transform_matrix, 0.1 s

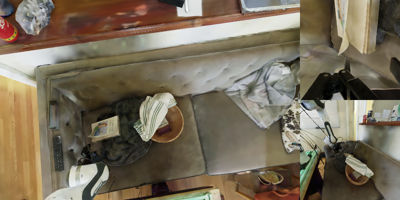R 382 363 -122, 62 4 -78, -75 -26 -61, 63. Camera 450 3 1028, 15 -3 -99, -16 -99 0
matrix: 0.225 -0.748 0.624 0.382 -0.966 -0.257 0.040 0.363 0.130 -0.612 -0.780 -0.122; gripper: 0.063

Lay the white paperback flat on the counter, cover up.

matrix: 0.218 -0.760 0.612 0.376 -0.968 -0.246 0.040 0.361 0.120 -0.601 -0.790 -0.125
